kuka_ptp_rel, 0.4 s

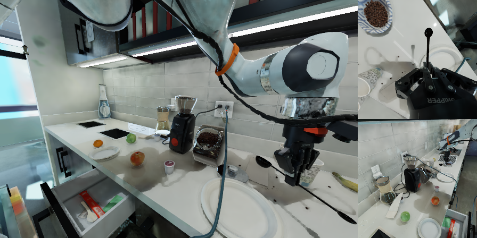R joints -45 42 -4 -79 -1 120 -93, 479 -549 139, -6 -3 -100, -71 71 2, 11. Camera 91 -410 355, 85 48 -21, 50 -86 4

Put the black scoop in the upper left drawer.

PTP_REL {A1 2.94, A2 -7.56, A3 -0.38, A4 -9.56, A5 -0.77, A6 1.99, A7 1.37}
GRIP(0.5)
